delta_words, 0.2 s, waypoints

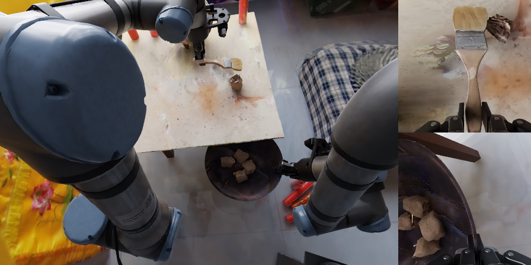R 199 837 195, -52 84 17, 78 55 -29, 6. L -56 628 548, 4 100 0, 3 0 -100, 25. Camera 740, -10 91 39, 99 10 0

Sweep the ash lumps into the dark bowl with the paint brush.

R right 0 close 5 L away 2 tipaway 0 close 25
